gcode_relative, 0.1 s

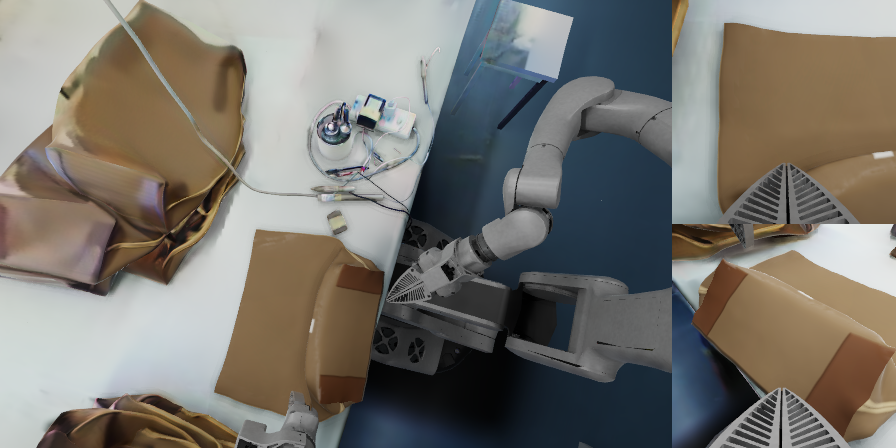R 399 71 92, 47 53 -70, 75 -66 0, 0. L 544 339 115, 17 -20 -97, 4 -98 21, 0. Camera 523 123 942, 7 -20 -98, -95 -31 0

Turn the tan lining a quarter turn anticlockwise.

T1 G91 G1 X-0.2 Y-0.2 Z-1.5
